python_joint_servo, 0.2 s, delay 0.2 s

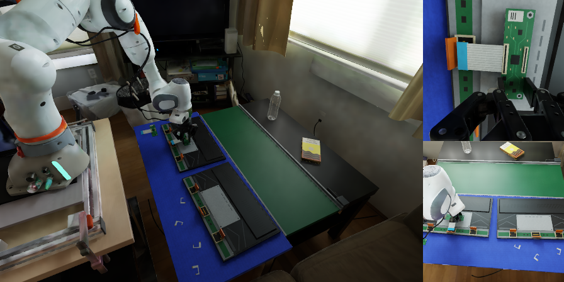R joints 45 68 -11 -104 47 167 83, 475 243 68, 0 -1 -100, 100 1 0, 32. Camera 236 -642 856, 30 69 -66, 92 -40 0
arm.servo_j([0.781, 1.180, -0.188, -1.822, 0.817, 2.909, 1.455])
arm.gripper.move(0.032)

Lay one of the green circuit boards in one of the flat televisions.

arm.servo_j([0.774, 1.211, -0.176, -1.795, 0.824, 2.922, 1.455])
arm.gripper.move(0.000)
